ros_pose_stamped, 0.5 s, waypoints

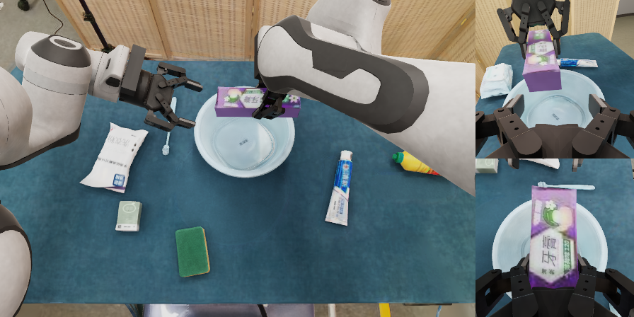R 594 -70 207, 0 41 -91, 100 0 0, 50. L 580 72 208, -7 -90 -44, -99 12 -8, 80. Camera 215 -31 826, 37 1 -93, 2 -100 0
right_pose: {position: {x: 0.5944, y: -0.0695, z: 0.2066}, orientation: {x: -0.691, y: -0.692, z: -0.148, w: 0.147}}
right_gripper: {position: 0.0497}
left_pose: {position: {x: 0.5803, y: 0.0716, z: 0.2079}, orientation: {x: 0.546, y: -0.649, z: 0.378, w: 0.372}}
left_gripper: {position: 0.0801}

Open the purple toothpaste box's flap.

right_pose: {position: {x: 0.5854, y: -0.0624, z: 0.2044}, orientation: {x: -0.683, y: -0.698, z: -0.149, w: 0.155}}
right_gripper: {position: 0.0201}
left_pose: {position: {x: 0.5803, y: 0.0718, z: 0.2079}, orientation: {x: 0.546, y: -0.649, z: 0.378, w: 0.372}}
left_gripper: {position: 0.0800}
